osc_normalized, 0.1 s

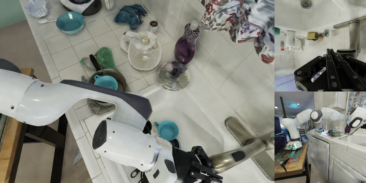R 929 -338 363, 86 -32 -39, 34 94 0, 0. Camera 713 -328 896, 3 45 -89, 100 -6 0

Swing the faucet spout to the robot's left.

[-0.011, 0.032, -0.001, 0.001, -0.002, 0.004, 0.99]
